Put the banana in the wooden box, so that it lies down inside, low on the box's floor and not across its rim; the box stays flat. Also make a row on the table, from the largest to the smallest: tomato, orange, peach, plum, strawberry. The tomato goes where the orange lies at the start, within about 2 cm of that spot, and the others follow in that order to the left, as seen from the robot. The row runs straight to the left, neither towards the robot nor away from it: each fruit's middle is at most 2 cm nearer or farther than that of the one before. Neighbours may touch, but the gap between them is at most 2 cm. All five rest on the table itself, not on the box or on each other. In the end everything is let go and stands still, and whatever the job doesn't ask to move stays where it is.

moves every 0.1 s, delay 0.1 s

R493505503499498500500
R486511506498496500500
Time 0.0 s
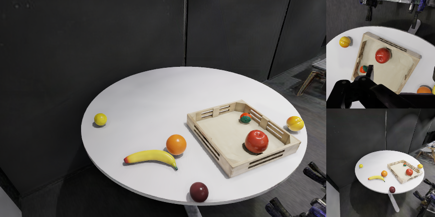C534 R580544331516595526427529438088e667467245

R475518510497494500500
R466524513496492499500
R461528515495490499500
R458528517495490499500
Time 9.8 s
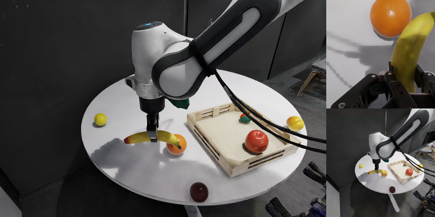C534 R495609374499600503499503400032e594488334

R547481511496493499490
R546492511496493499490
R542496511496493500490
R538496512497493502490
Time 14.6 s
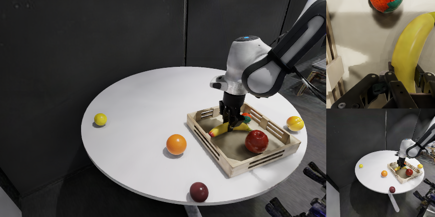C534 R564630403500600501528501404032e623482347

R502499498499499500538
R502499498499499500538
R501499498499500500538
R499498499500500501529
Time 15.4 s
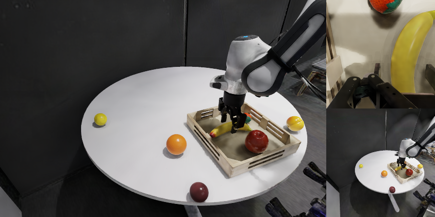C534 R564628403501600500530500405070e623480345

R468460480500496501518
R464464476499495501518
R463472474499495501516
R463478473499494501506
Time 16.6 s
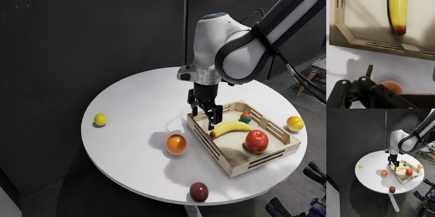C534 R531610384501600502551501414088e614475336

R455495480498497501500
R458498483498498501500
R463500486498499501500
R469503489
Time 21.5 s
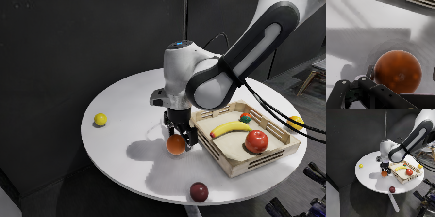C534 R514626376502600500558499419088e600490341

R491518502
R491515502
R491512502
R491510502
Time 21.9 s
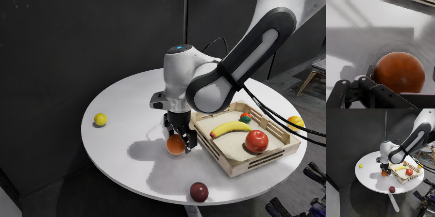C534 R514629376502600500558499419088e599491341

R492509502
R493508502500500502460
R495506501500500501460
R497504501500500501460
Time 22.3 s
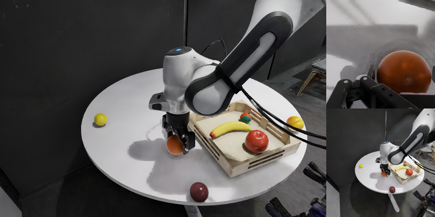C534 R512631377500600500558500418075e598493342

R499501501500500500460
R500500500500500500460
R501501499499500500460
R502501499499500500460
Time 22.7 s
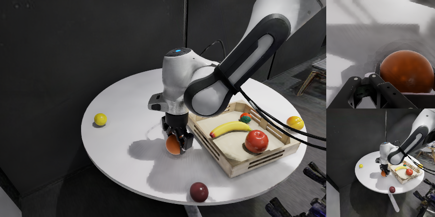C534 R511631377500600500558500418068e598493342

R502501499
R502501499
R502501499
R502501499
R502501499
R502501499
R502501499
R502501499
R502501499
R500491498
R499480498
R488470494
R477461489
R469467486
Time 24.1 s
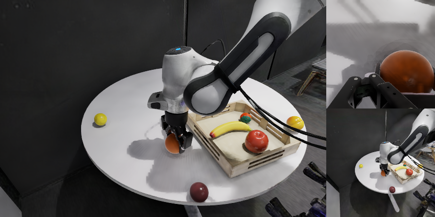C534 R508628377498600500557501418068e598493342

R468476485
R473486486
R479498489
R485506493
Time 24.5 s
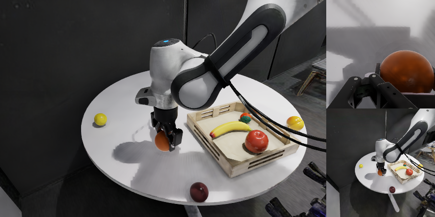C534 R500624373498600500559501419068e595494341

R490510496
R493509499
R493506499
R493503500
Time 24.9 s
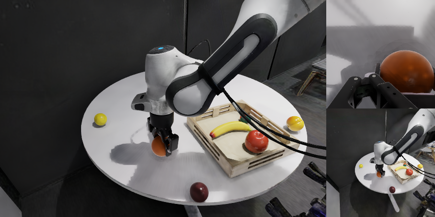C534 R499629372499600498558500419068e593498341

R494501500
R494501500
R495501500
R495499500
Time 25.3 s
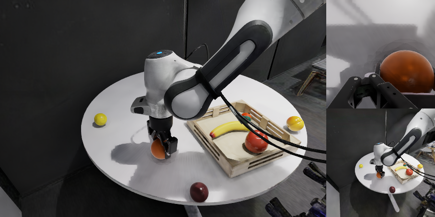C534 R498631372499600498558499419068e592500341

R496498500
R497498500
R497498500
R497498500
R497498500
R497498500
R498498499
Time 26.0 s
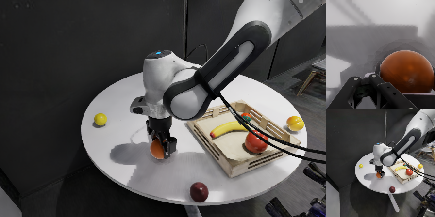C534 R497631373499600499558500419068e591500341

R499498499
hold
hold
hold
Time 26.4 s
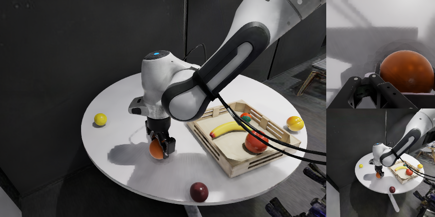C534 R497631372499600500558500418068e590500340

hold
hold
hold
hold
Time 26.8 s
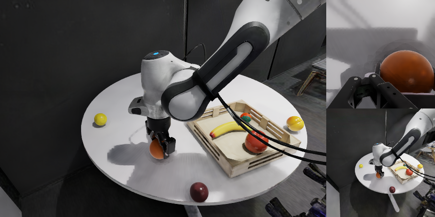C534 R497631373500600500558500418068e590500340

hold
R500498500500500500520
R500498500500500500520
R500498500500500500520
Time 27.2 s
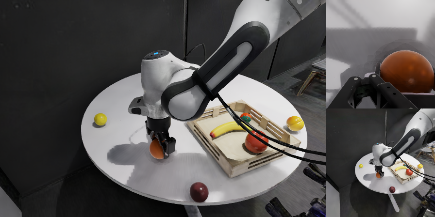C534 R497631373500600500558500418074e590500340

R500498499500500500513
R501490499500500500505
R502481499
R512467501500498500500
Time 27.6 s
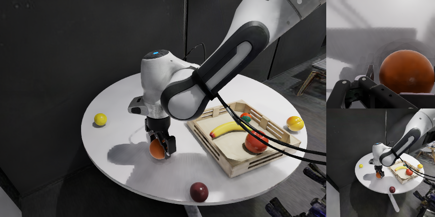C534 R497630373500600499557500418087e591499340

R523455502500496500500
R538458502500493500500
R551465502500491499500
R559477501500490499500
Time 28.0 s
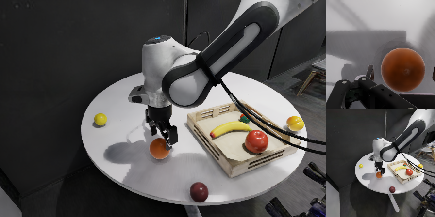C534 R501619375500600500559500420087e596492339

R561485499499489500500
R559489498499489501500
R556490498500489502500
R554490498500489503500
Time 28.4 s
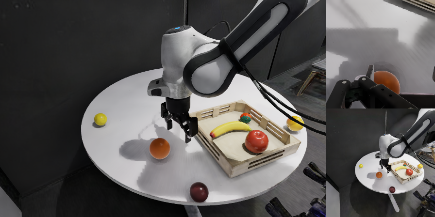C534 R517616377503600499566498424087e604483339

R553489498501489503500
R552488498501489503500
R552488498501489503500
R551487498501489503500
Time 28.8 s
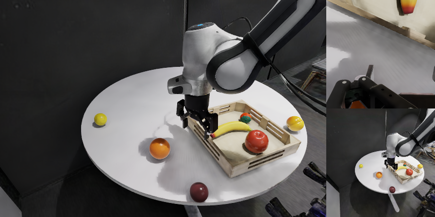C534 R531615378503600499571497430087e612477338

R551487498501489504500
R551487498501489504500
R550488498501489504500
R550488499501489503500
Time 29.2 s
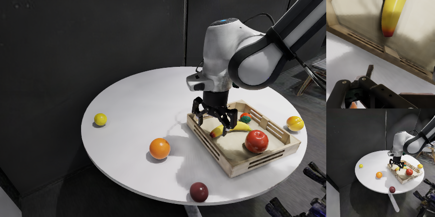C534 R545613379503600498577497436087e620472335

R549488499502489503500
R549487499502489503500
R548487499502489503500
R549487500502489503500
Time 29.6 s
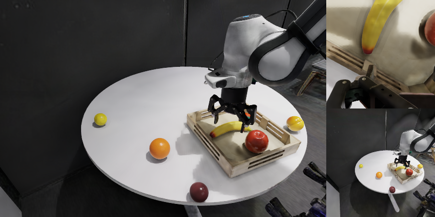C534 R559612380503600497582496442087e627467331

R548488500503489503500
R546489500503489503500
R541490500503490503500
R534490499503491503500
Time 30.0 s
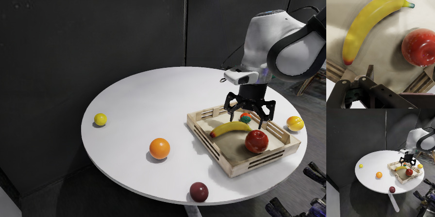C534 R573610382502600497586496449087e632463327

R522492499504493503500
R517494498504493502500
R515496498504494502500
R514497499503494502500
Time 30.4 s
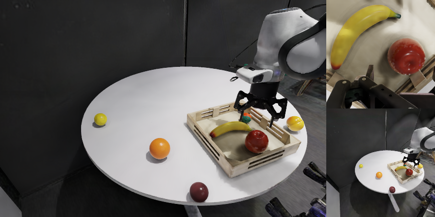C534 R579609382502600497588497452087e634461324

R513497500503495502500
R512497500503495503500
R509499500503495503500
R508502500503495503500
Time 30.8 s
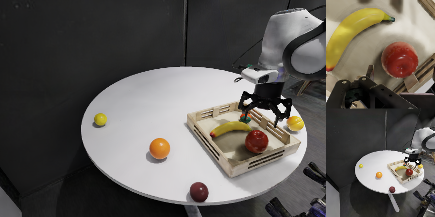C534 R583610382502600497589497454087e635461324

R506504500504495502500
R504503500504495502500
R503502501504495502500
R502500501504495502500
